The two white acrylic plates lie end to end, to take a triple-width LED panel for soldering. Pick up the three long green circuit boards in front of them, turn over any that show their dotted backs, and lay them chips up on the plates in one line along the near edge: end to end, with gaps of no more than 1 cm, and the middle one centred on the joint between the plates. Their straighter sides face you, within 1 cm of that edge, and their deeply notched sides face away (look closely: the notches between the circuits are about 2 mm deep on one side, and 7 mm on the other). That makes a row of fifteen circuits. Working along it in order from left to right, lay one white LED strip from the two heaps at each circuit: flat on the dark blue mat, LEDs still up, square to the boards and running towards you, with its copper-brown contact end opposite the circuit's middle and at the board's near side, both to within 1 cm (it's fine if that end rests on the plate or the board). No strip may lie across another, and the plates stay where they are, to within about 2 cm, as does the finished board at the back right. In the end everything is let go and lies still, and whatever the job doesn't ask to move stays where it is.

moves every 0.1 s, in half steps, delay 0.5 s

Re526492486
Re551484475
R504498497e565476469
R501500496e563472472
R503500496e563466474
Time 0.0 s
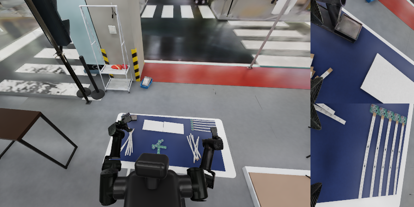C550 R629822399507585552600492500095e581767300 L432814441531580551548533419095e422760322

R503500496e561462476
R515498488495500495500e567454475
R520500483495500493500e572446476
R526500482495500491500e574438478
R528502482495502491500e572430480
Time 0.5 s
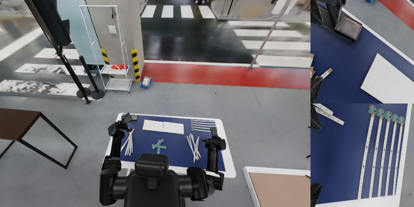C550 R628822400506585553600493500095e592763295 L432814441531580551548533419095e422760322

R522498487497504492500e577420486
R513498492e583406487
R509500493e589390490
R511500491e588378496
R514502484496506499500e583372503
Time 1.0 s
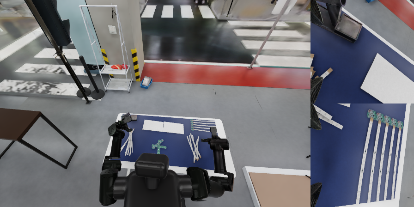C550 R627822400504585553600494502095e603755292 L432814441531580551548533419095e422760322

R519502479496508499500e576366510
R527502476494510499500e569362517
R535502473494514499500e560362524
R542502470494516497500e548364530
R554502467494518497500e536374532
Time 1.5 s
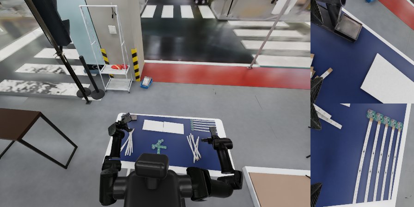C550 R626821402504584554600492504095e612745291 L432814441531580551548533419095e422760322

R566500463493522495500e526392527
R574496464495524495500e519408522
R574494466497524494500e513420519
R576494466497526496500e510428517
R576496466497526496500e508430515
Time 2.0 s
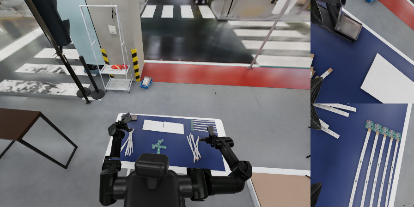C550 R620822403500584554599494510095e621727295 L432814441531580551548533419095e422760322

R578496466497528496500e507446507
R578496466497528496500e506460497
R576498466498528498500e507474489
R565502469498528500500
R556508468498528500500
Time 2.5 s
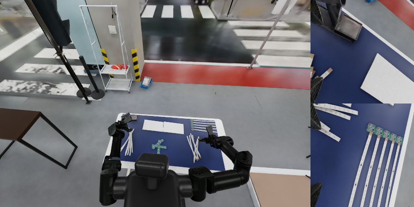C550 R619822403499585553599493512095e623715301 L432814441531580551548533419095e422760322

R554510467498528500500
R554512465498528500500
R554512465498528502500
R537510471496520503500
R520506483498514502500
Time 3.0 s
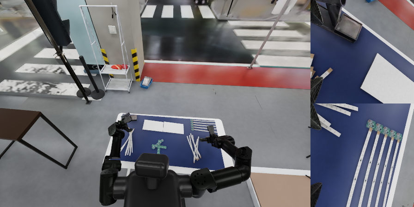C550 R622820403501585553599491513095e623708304 L432814441531580551548533419095e422760322

R511502492500508502500
R505502495
R503502496
hold
hold
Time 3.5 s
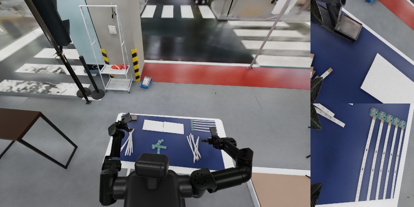C550 R628821400506585552600491503095e623708303 L432814441531580551548533419095e422760322

R482498500498504500500
R464496499494508501500
R420490502490514503500
R394484510490520503500
R368484509489520506500
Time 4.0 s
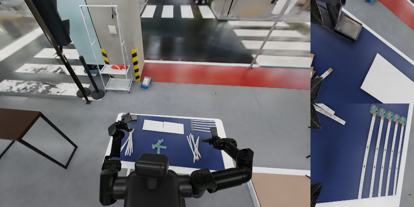C550 R629821399507585552600492501095e624708302 L432814441531580551548533419095e422760322

R364484506487522508500
R360486506487524508500
R362488506487524508500
R359492502485524510500
R361494502487524510500
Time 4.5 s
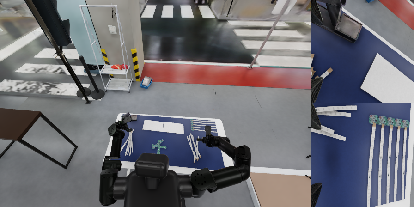C550 R615821397514589544599492487095e622708307 L432814441531580551548533419095e422760322

R361494502487522510500
R361498498487522510500
R361498502487524512500
R361500500487524512500
R365498502489524511500
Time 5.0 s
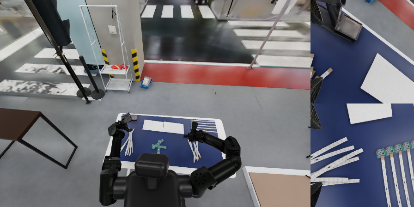C550 R586818397517594529594494466095e615710320 L432814441531580551548533419095e422760322

R363500500490524513500
R363502500490524513500
R363504500490524513500
R373504499492522513500
R385504499494522513500
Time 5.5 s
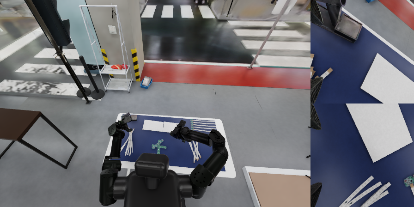C550 R552818397514598514583496445095e601716335 L432814441531580551548533419095e422760322

R415504499495516509500e444538507
R439502500497510506500e460534499
R470502500499506504500
R488498502
R499498504
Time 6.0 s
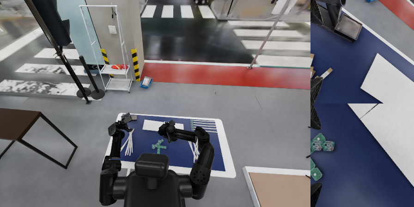C550 R517819397504600502568499427095e580725346 L432814441531580551548533419095e422760322

R499498504
R496498503
R496498503
hold
hold
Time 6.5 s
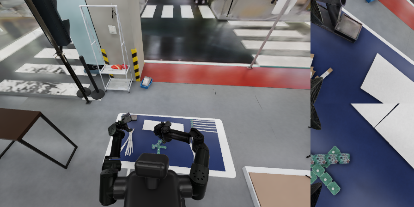C550 R507819396500600500563500422095e572730347 L432814441531580551548533419095e422760322

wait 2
R484498484500498500460
R470498468500498500460
R444496439498496500460
R431498420498494500472
R436498430498494502488
R455500447500496500500
R481500476
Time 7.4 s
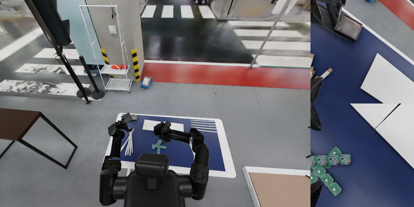C550 R505819395500600501563500422086e572730347 L432814441531580551548533419095e422760322

R492500487
hold
hold
hold
hold
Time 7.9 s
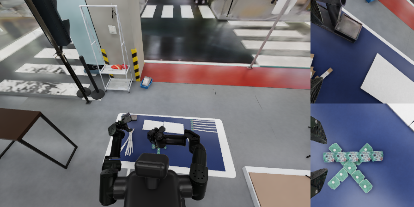C550 R492818382500600500565500424051e567733347 L432814441531580551548533419095e422760322

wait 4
R500520500500500500483
R502538500500498500483
R501544496498498500487
R499536496498500500495
R497520496
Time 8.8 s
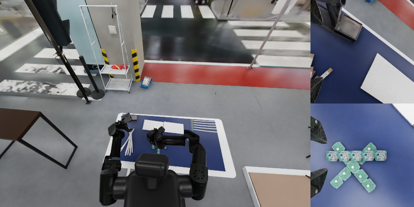C550 R492818381500600500565500424051e566733347 L432814441531580551548533419095e422760322

R497508496
R498502498
hold
hold
R498502498500500500495
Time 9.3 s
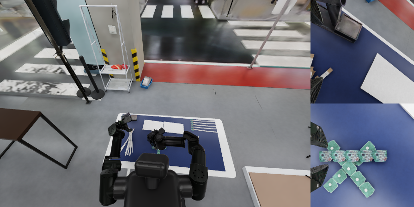C550 R493825381500600500565500424035e565735346 L432814441531580551548533419095e422760322

R498502498500500500495
R498502500500500500481
R500502500500500500483
R500500500500500500487
R500500498500500500492
R500500498500500500492
R500500500500500500492
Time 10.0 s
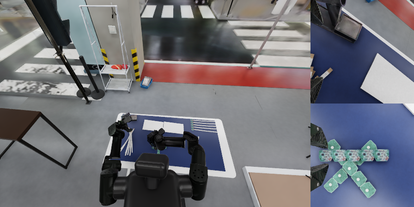C550 R492826381500600500565500424030e565736346 L432814441531580551548533419095e422760322

R500482500
R500462500
R499450504
R499452506
R501470504
R501488504
R501496504
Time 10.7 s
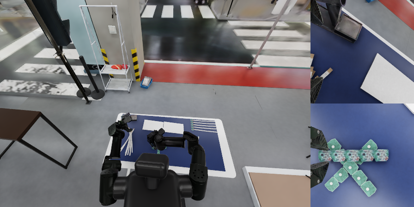C550 R492824380500600499565499424023e565735346 L432814441531580551548533419095e422760322

R501496504
R501496504
R500496502
hold
hold
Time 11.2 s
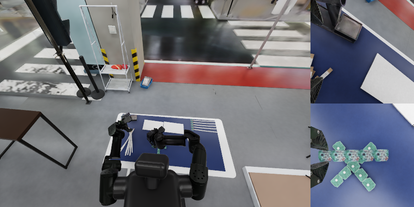C550 R492817380500600500565500424023e567732347 L432814441531580551548533419095e422760322

hold
R513498508500488500490
R526498515500476500490
R555496531502460498490
R572496539502444498490
R589496551502436498490
R596496554502432498490
R600498557504430497490
R599500560504428497490
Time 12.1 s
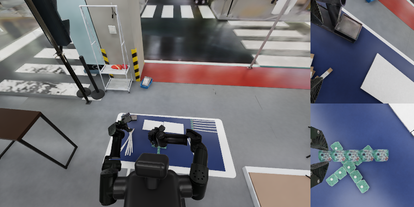C550 R495816382500600500575500434023e570730347 L432814441531580551548533419095e422760322

R598502558504428497490
R596502556504428497490
R596502554502428498490
R596502554502428498490
R598504554502424498490
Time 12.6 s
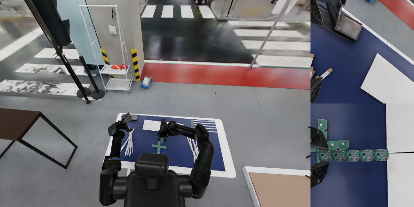C550 R513815392499600501599501485023e579720348 L432814441531580551548533419095e422760322

R610506554501416496490e510456503
R620508555501406496490e524460497
R630510554499398494490e535468491
R632514541497402492490e535486489
R621516530497414490490
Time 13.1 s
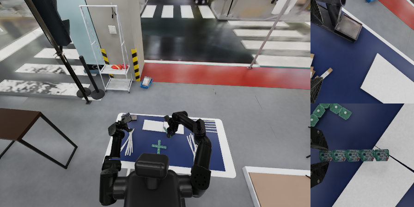C550 R536817405496600502587502550023e573711352 L432814441531580551548533419095e422760322

R589514521499450492490
R550510516500472498490
R525510505500486498490
R516508500
R504504497
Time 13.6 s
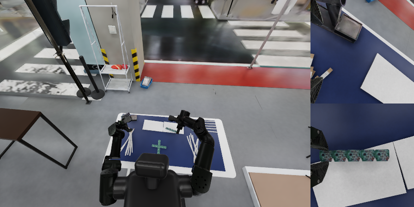C550 R558819419494600502532500595023e577706351 L432814441531580551548533419095e422760322

R503504496
R503504496
R503504496
R504502497
hold
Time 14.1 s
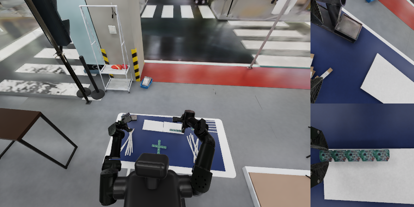C550 R567820422495600501514499599023e579708350 L432814441531580551548533419095e422760322

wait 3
R505514495498502500490
R509528493
R505530493500502502490
R497526496
R496512501
R496504501
R494500503
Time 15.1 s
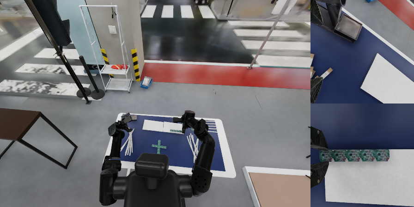C550 R568821421496600501514500599023e579708350 L432814441531580551548533419095e422760322

R494500503
R494500503
R494500503
R494500503
R494500503
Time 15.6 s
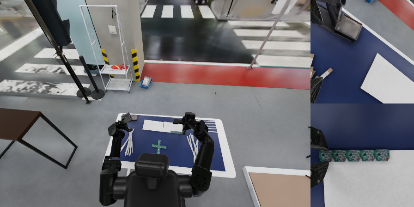C550 R570826420496600500515500599023e579712350 L432814441531580551548533419095e422760322

R494500503
R494500503
R494500503
R494500503
R494500503
R490500503
R486500504
R486500504
R486500504
R486500502
R486500502
R486500502
R488500502
R488500502
R486500502
R486500502
R488500502
R488500502
R486500502
R486500502
R488500502 Le471492498
R488500502 Le443480499
R486500502 L494498501e432470501
R486500502 Le432464505
R488500502 L491506495e428456505
R488500502 L481512492497498504500e424446508
R486500502 L480516488497498504500e425438510
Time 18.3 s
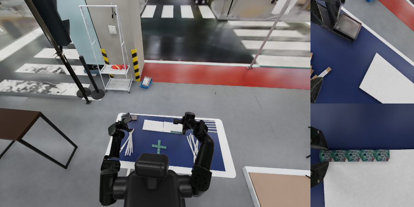C550 R569827420496600500515500599023e579712350 L432814441531580551549532419095e419759322

R486500502 L482518486496496503500e427430514
R488500502 L484518486494496503500e426418518
R488500502 L482516486496496503500e426404524
R486500502 L476518485494494501500e427390530
R486500502 L465524480492492501500e429376531
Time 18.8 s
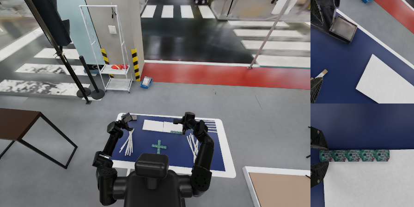C550 R569827420496600500515500599023e579712350 L434812442532579552547534419095e406752324

R488500502 L454530476492490503500e434364537
R488500502 L442534473490486503500e439352540
R486500502 L428538471490482503500e445352540
R486500502 L413540471488480504500e450368531
R488500502 L397542471488476504500e452384520
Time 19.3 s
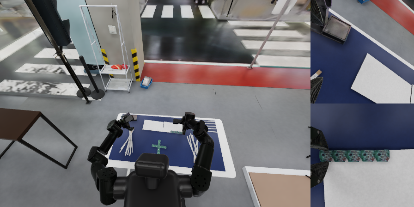C550 R569827420496600500515500599023e579712350 L438810444534578552544536418095e400743327

R488500502 L385544473489472506500e455402514
R486500502 L380544473489470506500e458418505
R486500502 L378542474489470506500e464434499
R488500502 L382540475489472506500
R488500502 L392538476488474504500
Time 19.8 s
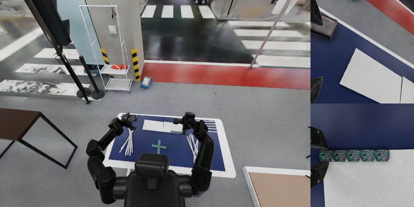C550 R569827420496600501515500599023e579712350 L446808444538577551539536415095e397735332

R486500502 L410538476490476501500e474476489
R486500502 L420540472490478501500e477478491
R488500502 L414538475490478503500
R488500502 L416538475490478503500
R486500502 L416538475490478501500
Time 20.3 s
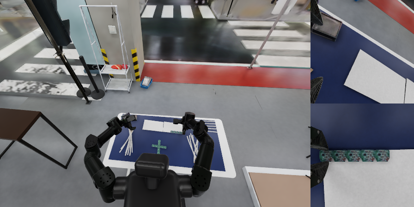C550 R569827420496600501515500599023e579712350 L442809444536578551541536416095e395725335

R486500502 L447530477492484499500
R488500502 L475520481494490497500
R488500502 L490512487494494497500
R486500502 L493506493
R486500502 L494504497
